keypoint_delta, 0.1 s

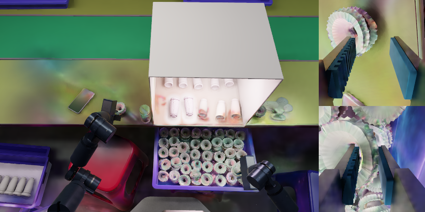R 418 1308 243, -11 99 7, 0 7 -100, 16. L -239 1078 508, 10 87 49, -21 50 -84, 30. Camera 1158, -1 89 46, 100 1 0

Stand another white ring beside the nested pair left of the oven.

R527452506506501493505500526 L497495455508503487502513483
